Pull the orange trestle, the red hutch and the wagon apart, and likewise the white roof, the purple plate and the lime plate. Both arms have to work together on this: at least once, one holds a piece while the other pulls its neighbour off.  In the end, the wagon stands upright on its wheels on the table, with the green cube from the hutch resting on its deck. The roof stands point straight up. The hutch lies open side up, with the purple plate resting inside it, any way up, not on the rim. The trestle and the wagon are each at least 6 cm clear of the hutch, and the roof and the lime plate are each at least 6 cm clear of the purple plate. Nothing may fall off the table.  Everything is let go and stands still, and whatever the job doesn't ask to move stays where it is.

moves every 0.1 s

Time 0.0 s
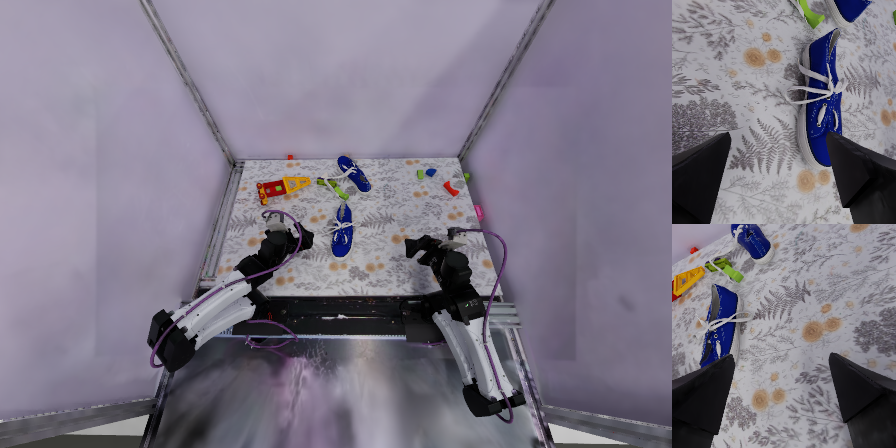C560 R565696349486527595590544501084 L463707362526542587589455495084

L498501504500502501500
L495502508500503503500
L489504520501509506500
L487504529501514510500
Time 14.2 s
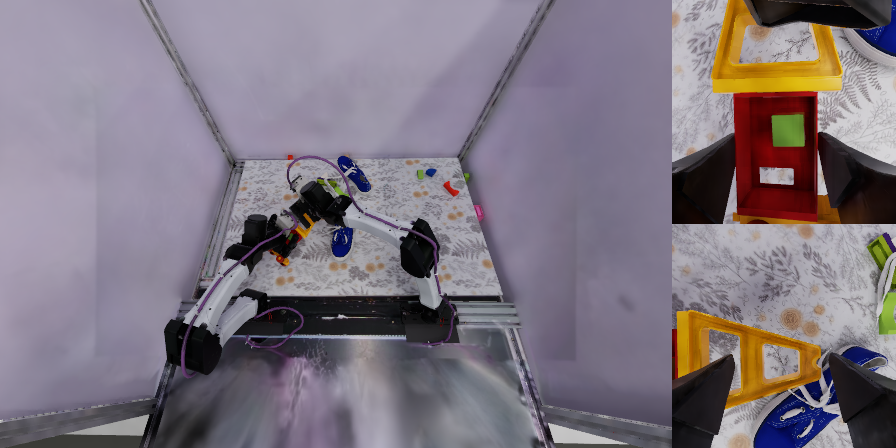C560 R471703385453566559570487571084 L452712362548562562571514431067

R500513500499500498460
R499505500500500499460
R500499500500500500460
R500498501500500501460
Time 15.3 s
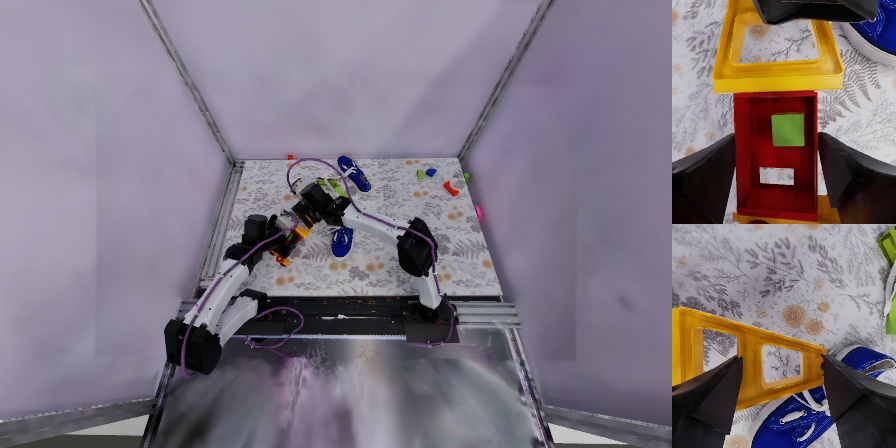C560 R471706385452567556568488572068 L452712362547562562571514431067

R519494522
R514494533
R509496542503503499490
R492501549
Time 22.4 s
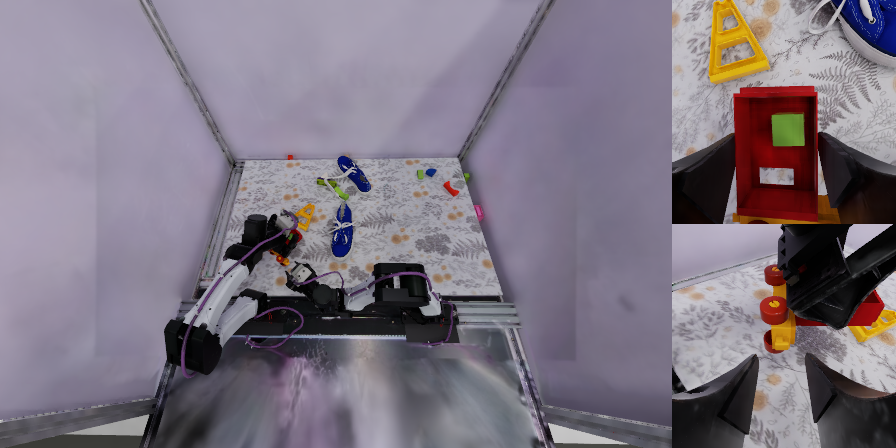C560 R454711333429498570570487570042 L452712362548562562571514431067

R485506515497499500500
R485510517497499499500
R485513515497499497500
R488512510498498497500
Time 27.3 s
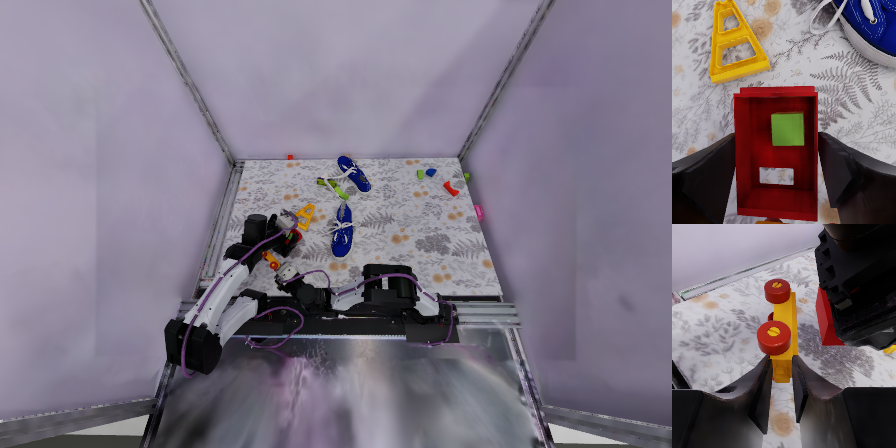C560 R444712332428501569569488572018 L452712362547562562571514432067

R542504464495502493490
R550504460494503493490
R555505474495506490490
R557507489497507487490
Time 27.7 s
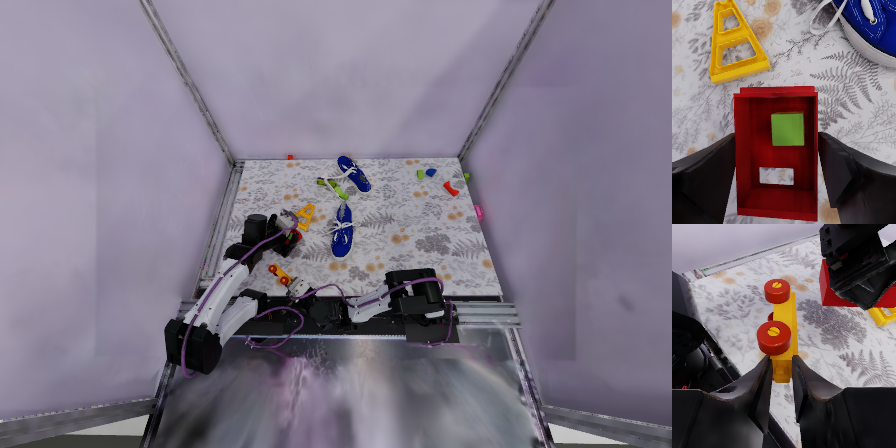C560 R456709317425507566565488575018 L452712362547562562571514432067

R559509517501509482490
R562512539504510478490
R564514553507510474490
R566514561509510470490
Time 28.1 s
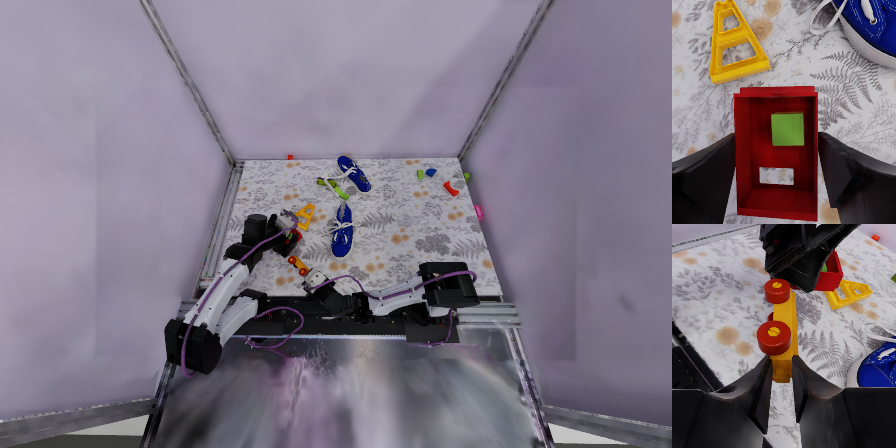C560 R473705327433515572569478569018 L452712362547562562571514432067

R565515559510507468490 L501503498500499500490
R564515556510505466490 L502506497499498501490
R564516554510503465490 L504515494498493501490
R563516553509503464490 L506525490497488502490
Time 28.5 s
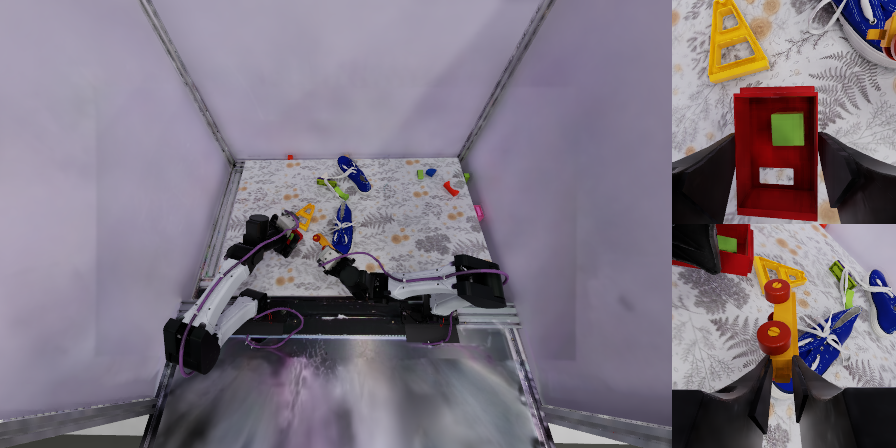C560 R492702346444522580568456559018 L453712361546563563572514432067

R562516552509502464490 L507537486496482502490
R561515551508501464490 L506545485495477503490
R561516550507501464490 L503546487496473503490
R560516550507501465490 L502544490497470502490
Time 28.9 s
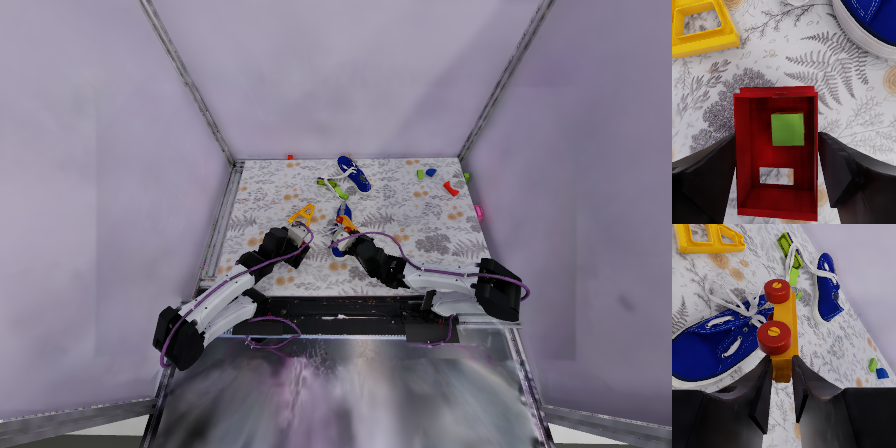C560 R512700363456527586557435550018 L458724354536569563579513440067

R558519550506500466490 L498538495499471502490
R557521550505500467490 L495533498501474501490
R556523550504500468490 L493525503503480500490
R554524550504499470490 L493521504505486498490
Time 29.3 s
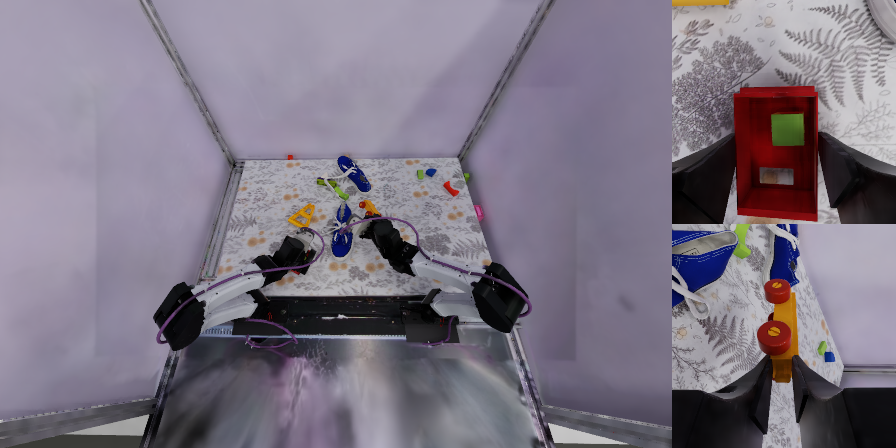C560 R532701380470532590540419542018 L459734352522573565588514455067

R551527551503499471490 L494516505505490498490
R549531553503499472490 L495514503504494499490
R548529554503499474490 L496509502503496500490
R548524555505499476490 L496507502503497500490
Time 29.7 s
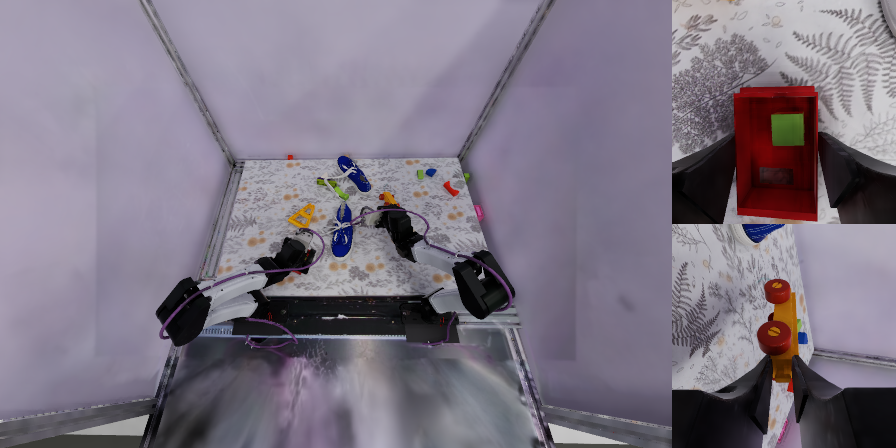C560 R551710395484538591519411541017 L459737353520571567590513459067

R546517555507499478490 L495506500503497500490
R542510557509499479490 L494507499502497501490
R531510550510498483490 L493508498501497502517
R523515543510497487490 L493508498501498502517
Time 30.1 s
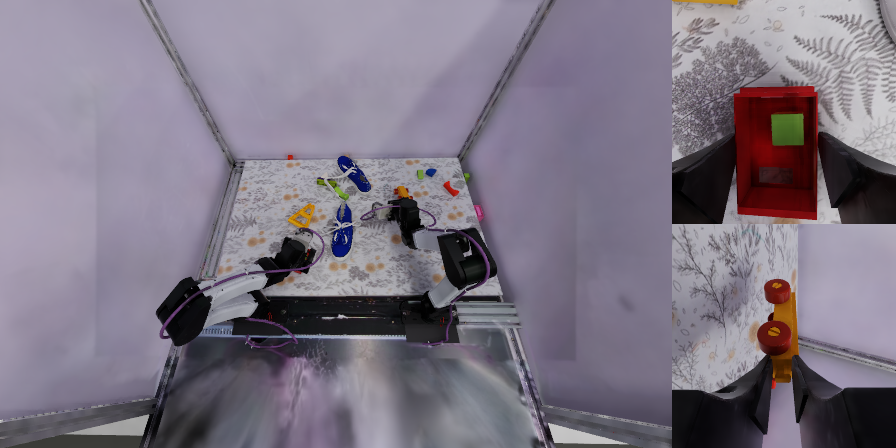C560 R566717409493539592502408539017 L459737353520570568591513460075

R511527528508497492490 L494507498501498502515
R504536519506497495490 L496505498
R500532512506498498490 L498502499
R500526508506499499490 L498503498
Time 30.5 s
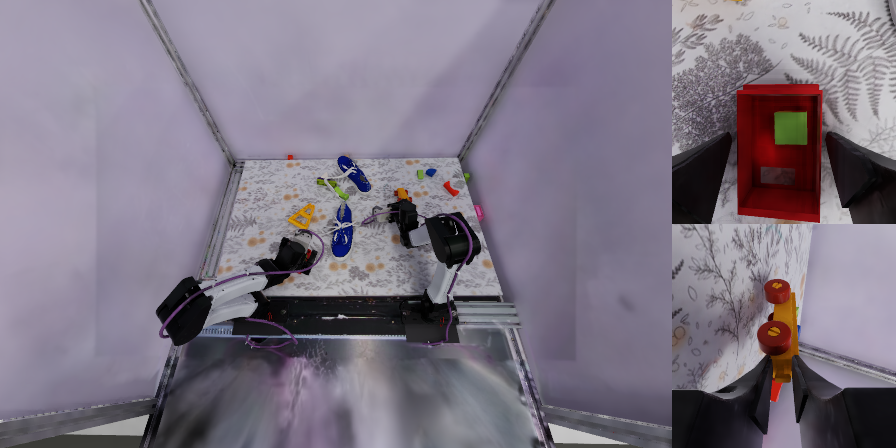C560 R567728413493538592495407537017 L458738353519569570591514462083

R501516505505500500490 L498497498
R502512503504500500490 L499491497
R503511501 L500475496
R503512500 L501458495
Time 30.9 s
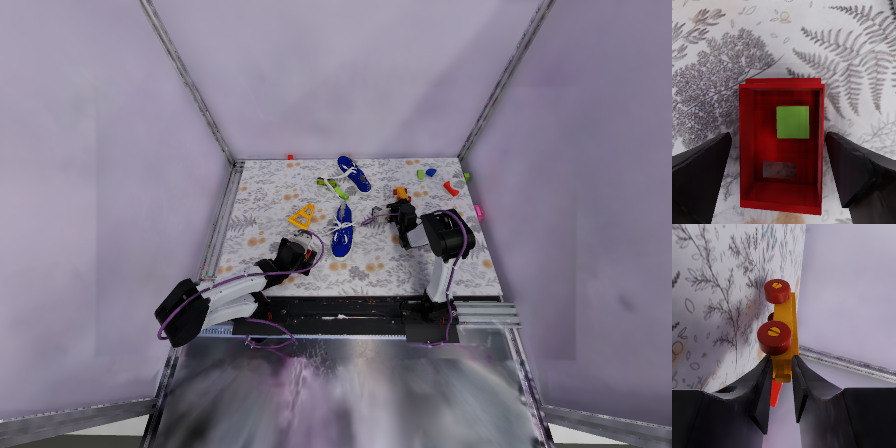C560 R567728415492533594496406533017 L458736352518570569591515462083

R503514498 L505444504
R504514498 L506440510499500499500
R504515498498501500515 L505458525497499500500
R504516497498501500515 L504473538496499501500
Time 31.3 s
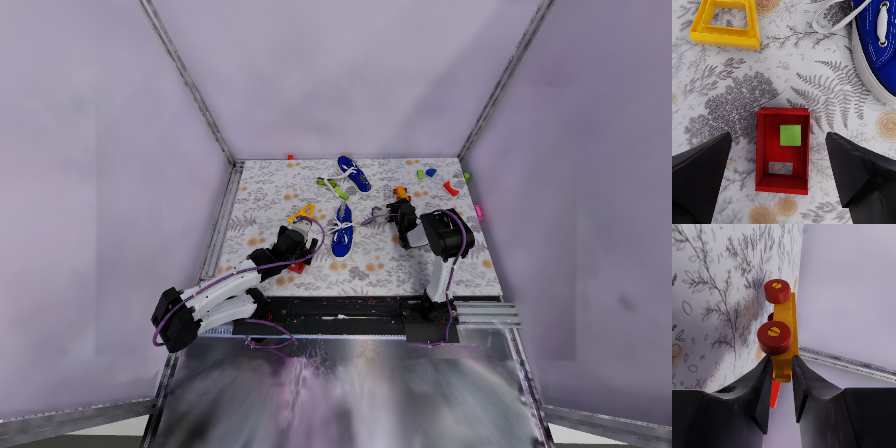C560 R567729415492532594496405532024 L461719358519566572593512465083

R504515497498501500530 L507487556495499500500
R503510497498501500518 L515490568496502497500
R502505498499501500527 L524484580500504493500
R501501499500500500516 L528475587504504489500
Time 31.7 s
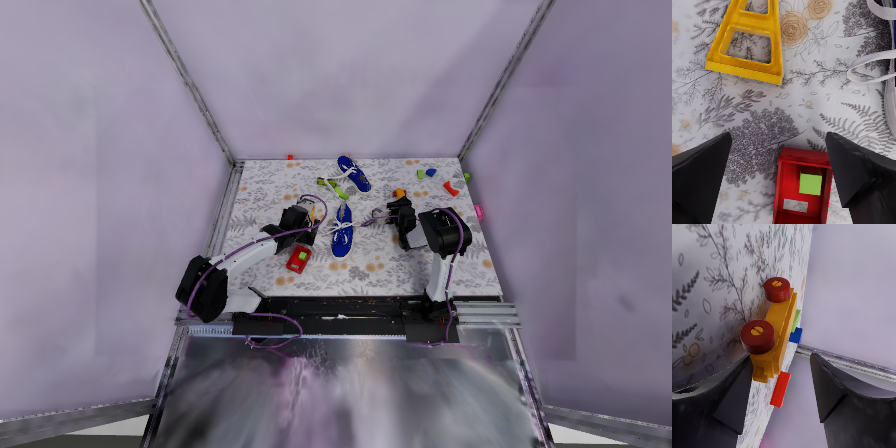C560 R567732415493533594496406533057 L461722377512574566594512470083

R501501499500500500526 L530473590506504489500
R501502499499500500516 L529474589506504489500
R500502499499500500511 L527476588505504490500
R499502499 L524478587504503490500
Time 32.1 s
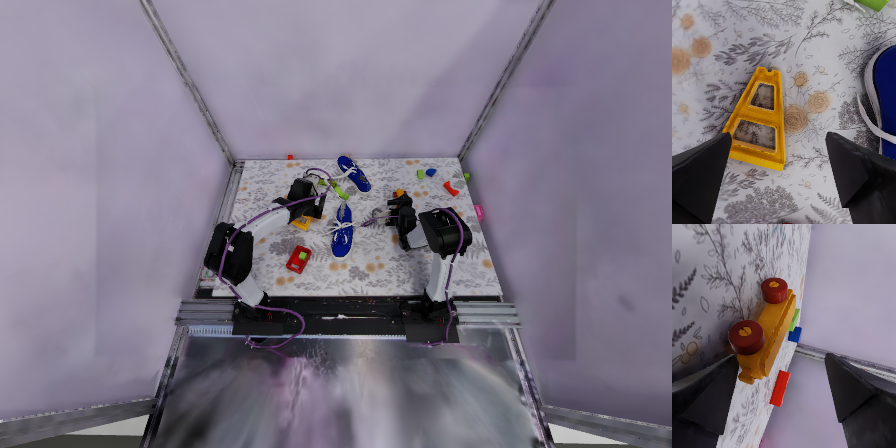C560 R568731415493533594496406533077 L468719404515571568596507472083

R499502499 L522478587503503491496
R499502499 L520480584502502492500
R500502499 L518483579500502493500
R500502500 L517487574498502493500
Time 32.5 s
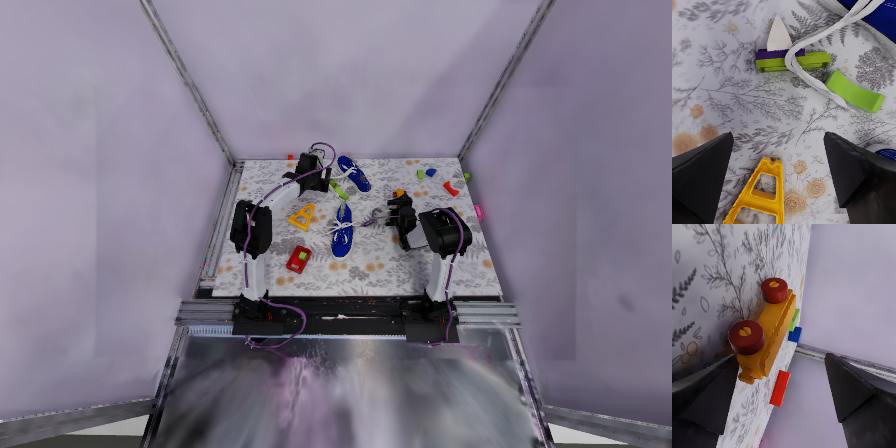C560 R568731415493533594496406533077 L475715433518567572597502474080

R500502495 L513496560497503494500
R500502490 L509504546496502495500
R501502480 L505516528495502496500
R501499472 L506520520495503497500
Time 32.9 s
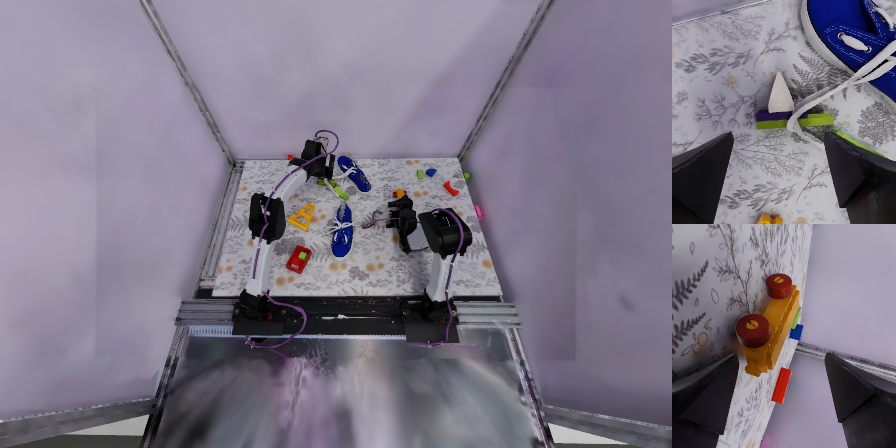C560 R568732412493532594496405532077 L479719449520567572597499474080

R502499465 L505521515496503497500
R502498463 L504518514498503497500
R501486470 L503510511499502497500
R500475477 L502502510500502496500
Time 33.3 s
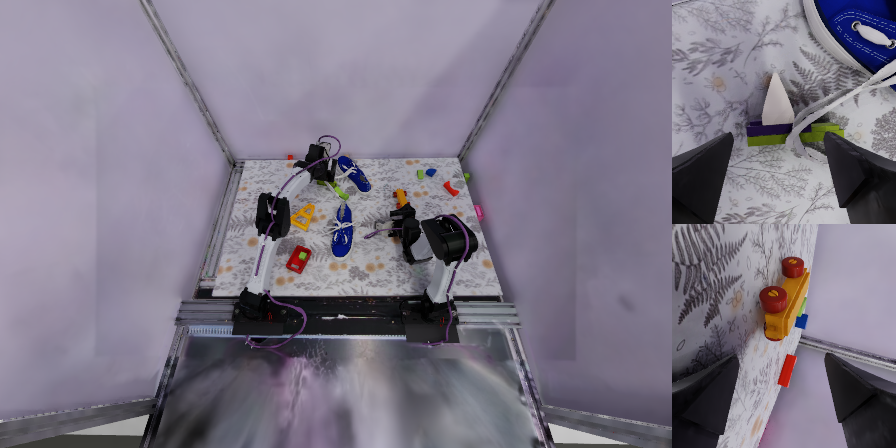C560 R569731401492534594494406534077 L480729452519570569597499474080

R501462485 L501491510502502496500
R501453490 L500486507502502496500
R502465491 L500486506502502496500
R502481492496502500500 L500486506502502496500
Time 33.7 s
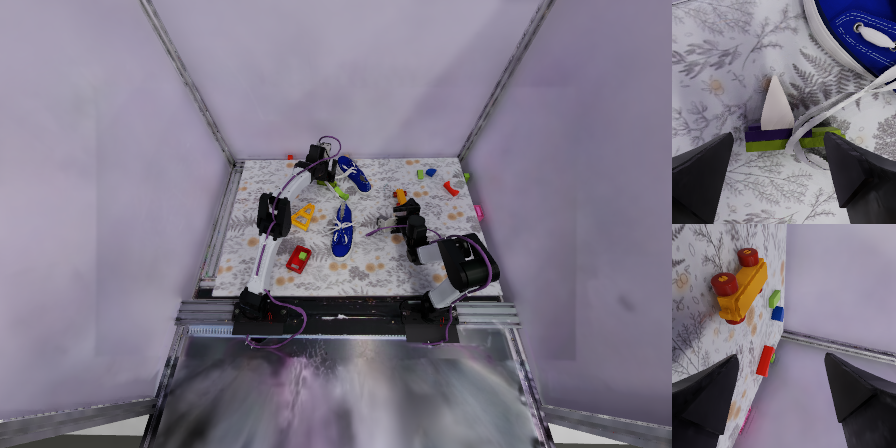C560 R569717398491529595496404529077 L480730452519570569597499474080

R501497495495502499500 L500486506502502496500
R501501498495502499500 L500486506502502496500
R500497500 L499487505502502496500
R500492502 L499492503
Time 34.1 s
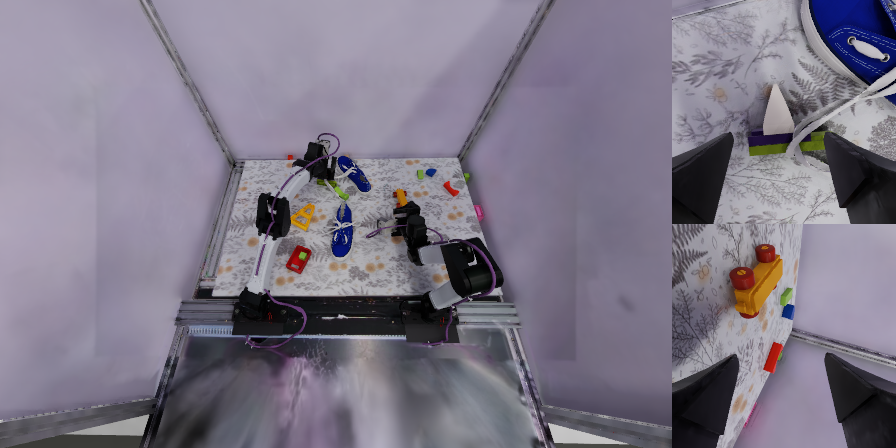C560 R569720396492536593494407536077 L480727454522568570596496473080

R499488503503502501500 L500497500
R499486504503502502500 L502497499
R499486504504502502500 L503497499
R500487505503502502500 L502498499
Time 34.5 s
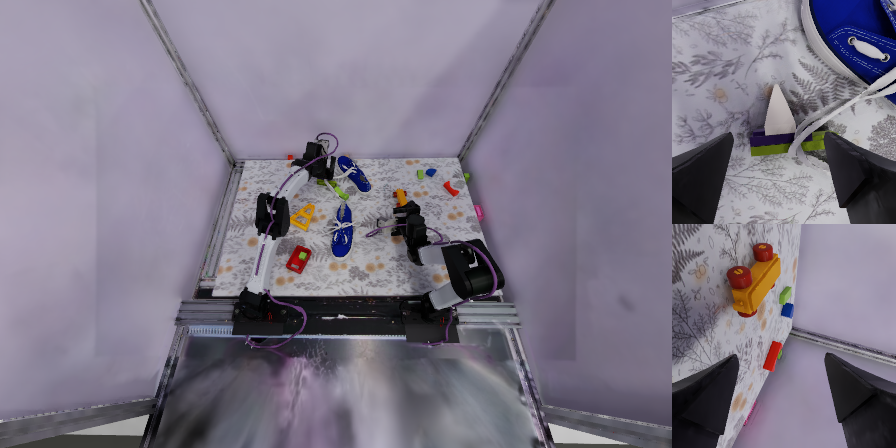C560 R569718396493535593495406535077 L480727454523568569596495472080

R500492504 L502498499
R500497502 L501498499
L500498500
L499498500
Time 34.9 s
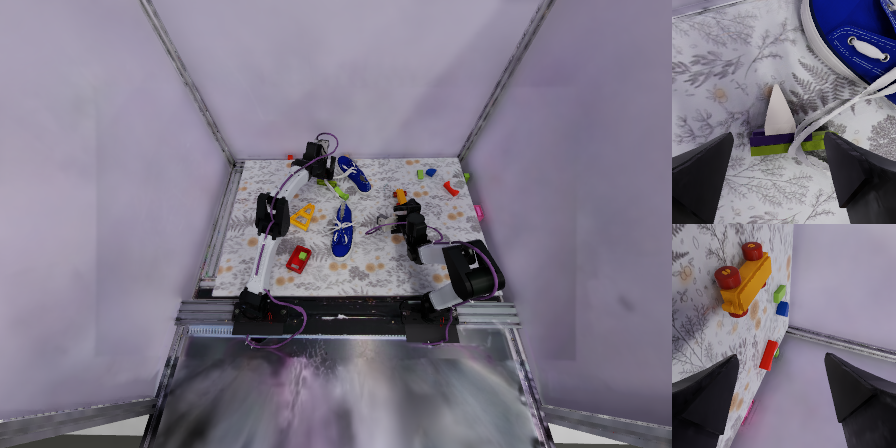C560 R569717397493534594496406534077 L480727454523568569596495472080

L499498500
L500498500
L499498500
L501502502499499501500
L503505503498499501500
L504508504497499501500
L503516502496499502500
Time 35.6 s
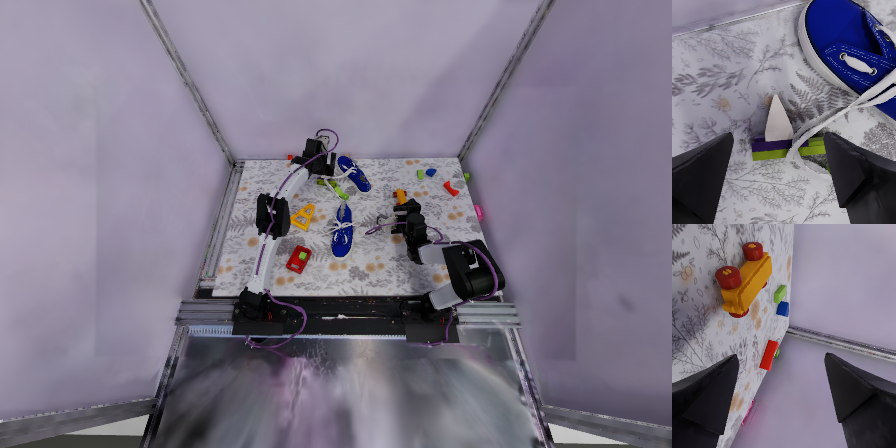C560 R569717397493534594496406534077 L481722456524566571596495472080

L502528497494499502500
L501533494493499503500
L501530494494500502500
L501529495495500502500
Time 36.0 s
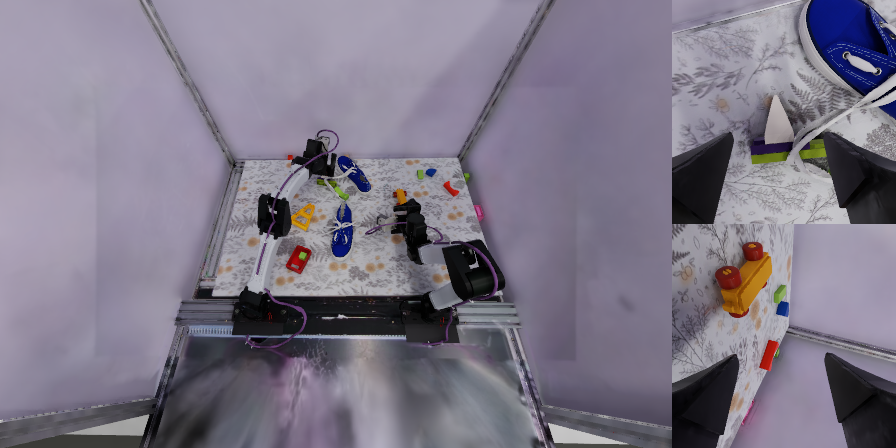C560 R569717397493534594496406534077 L481724456524567570596495472080

L502530495495500502500
L501532495495499502500
L502531496496499502500
L502531497496500501500
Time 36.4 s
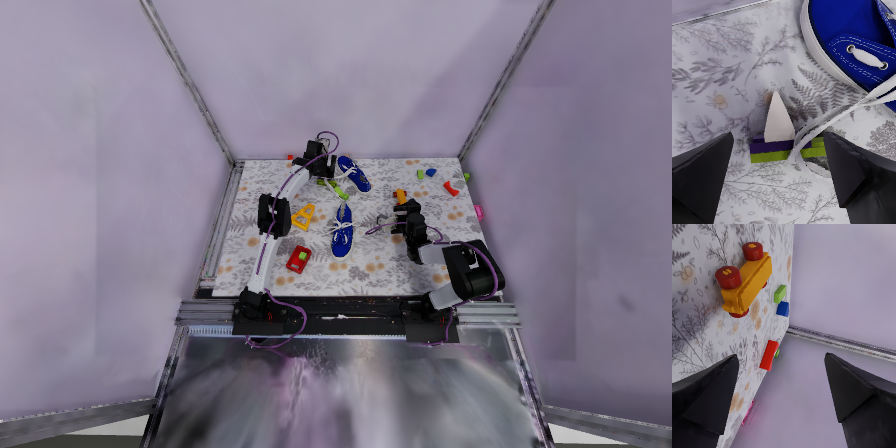C560 R569717397493534594496406534077 L480727456523568569596495472080

L502527497496500501500
L503523498
L502523498497499501500
L502523499497499501500
L502523499497499501500
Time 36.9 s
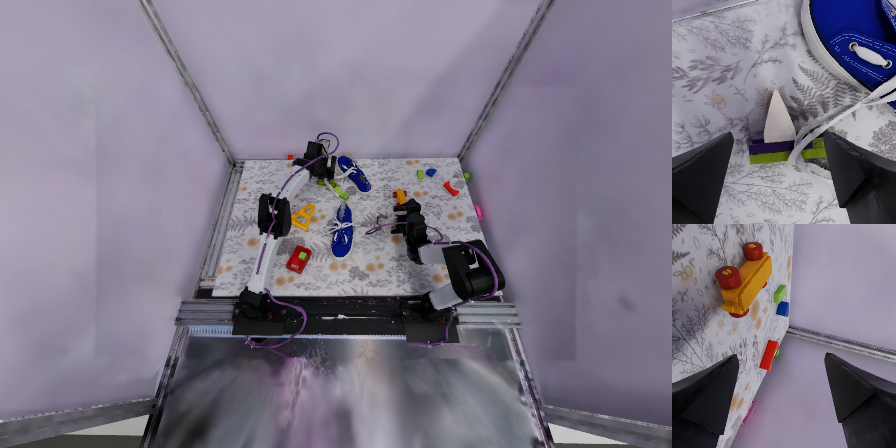C560 R569717397493534594496406534077 L480729456523569569596495472080

L502522498497499501500
L502515497
L502505498
L502496500
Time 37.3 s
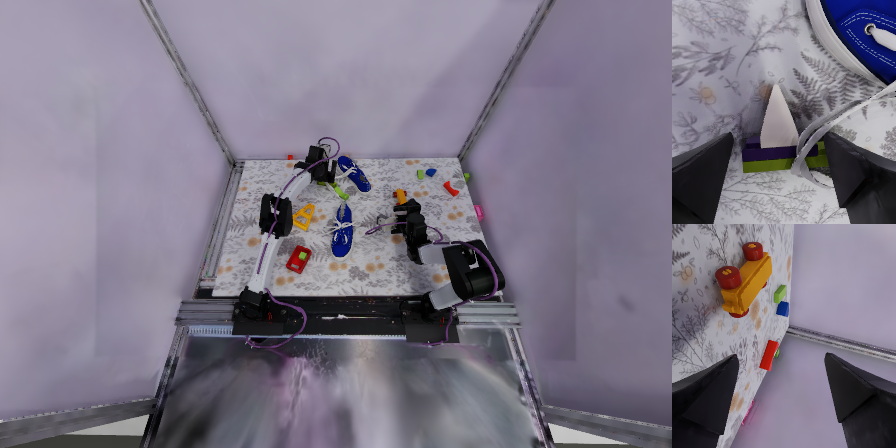C560 R569717397493534594496406534077 L481735455523571567596495473080

L501495501
L500495501
L499495501
L499495501
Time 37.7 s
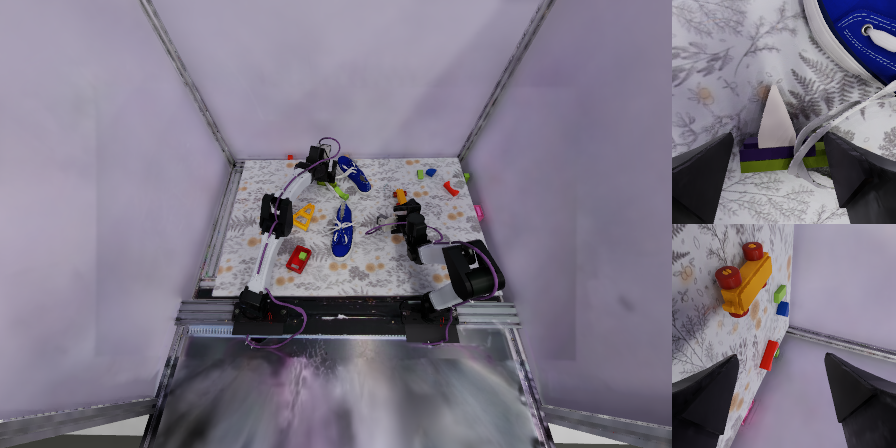C560 R569717397493534594496406534077 L481735455523571567596495473080

L499495501
L500495501
L500495501
L500496501
L500496501
L500496501501500500460
L500496501501500500460
